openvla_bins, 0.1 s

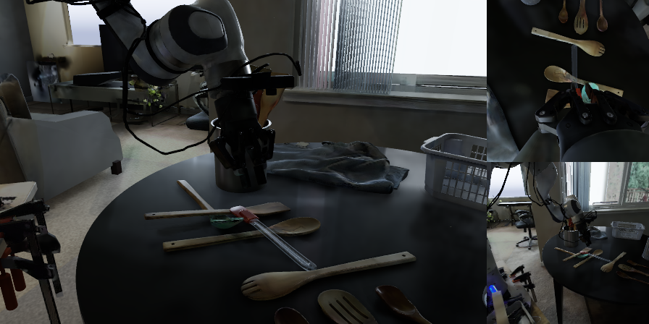R 19 34 703, 24 97 -5, -83 18 -52, 30. Camera 373, 0 -94 -34

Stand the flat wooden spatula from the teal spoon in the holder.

128 129 129 128 128 128 88
